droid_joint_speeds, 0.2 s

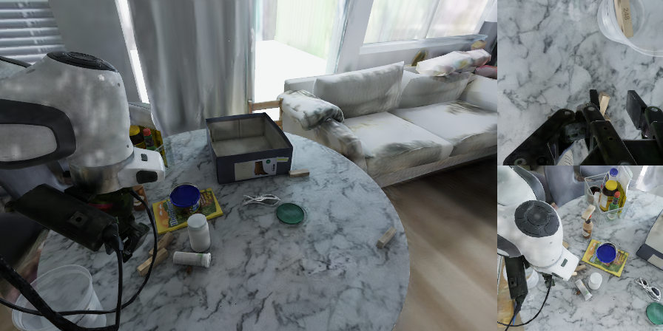R joints -23 -16 0 -152 2 130 -38, 337 -143 162, -14 6 -99, -22 97 9, 34. Camera 237 -516 577, 66 47 -58, 58 -81 0

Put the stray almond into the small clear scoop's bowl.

[0.07, 0.62, -0.09, 0.23, 0.16, 0.77, -0.80, 0.61]
